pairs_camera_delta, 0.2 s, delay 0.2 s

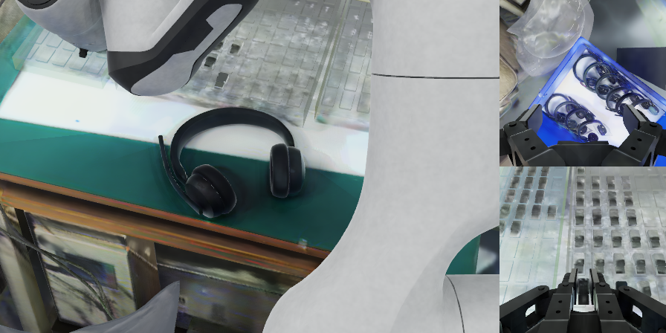R -164 -172 1209, 16 7 98, 96 21 -18, 13. L -461 126 634, -1 64 77, 50 67 -55, 85. Camera 874, 0 -65 -76

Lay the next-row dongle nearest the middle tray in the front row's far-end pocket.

R: position x=-7 y=-1 z=+2 rotation rx=+0.0 ry=+0.1 rz=+0.0 grip=-13
